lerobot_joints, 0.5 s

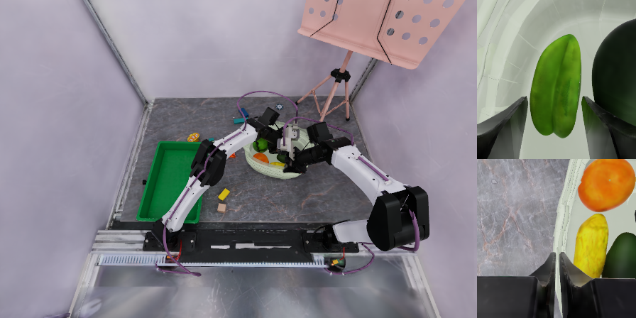R joints 14 80 56 -44 -43 -59, 254 -142 126, 8 73 -68, 99 -13 -2, 4. L joints -41 151 133 -34 35 46, 417 -164 32, -1 -76 -65, -99 11 -12, 55. Camera -111 13 855, 49 3 -87, 1 -100 -3
{"right_j1.pos": 14.1, "right_j2.pos": 80.3, "right_j3.pos": 56.2, "right_j4.pos": -44.4, "right_j5.pos": -42.9, "right_j6.pos": -58.9, "right_grip.pos": 5, "left_j1.pos": -41.4, "left_j2.pos": 151.4, "left_j3.pos": 133.0, "left_j4.pos": -34.1, "left_j5.pos": 34.9, "left_j6.pos": 46.4, "left_grip.pos": 65}

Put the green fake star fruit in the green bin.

{"right_j1.pos": 14.1, "right_j2.pos": 80.3, "right_j3.pos": 56.2, "right_j4.pos": -44.4, "right_j5.pos": -42.9, "right_j6.pos": -58.9, "right_grip.pos": 0, "left_j1.pos": -41.3, "left_j2.pos": 151.3, "left_j3.pos": 132.3, "left_j4.pos": -33.6, "left_j5.pos": 34.8, "left_j6.pos": 46.5, "left_grip.pos": 49}
